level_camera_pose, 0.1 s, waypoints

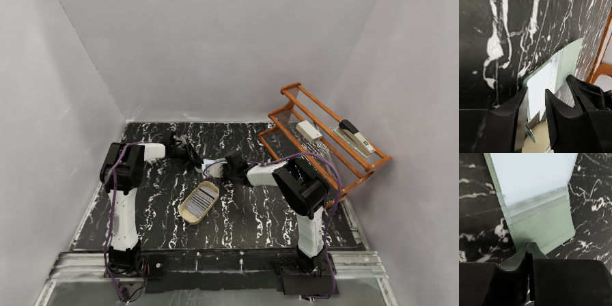R -1 789 510, -48 70 52, 0 -59 81, 0. L -138 791 560, 72 62 32, 61 -78 13, 20. Camera 812, 1 79 62, 100 -1 0
R500697378452570552500441581000 L465698390572562532561422513020

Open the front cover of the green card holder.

R501699377453573550500443582000 L463696390572563531562423514015
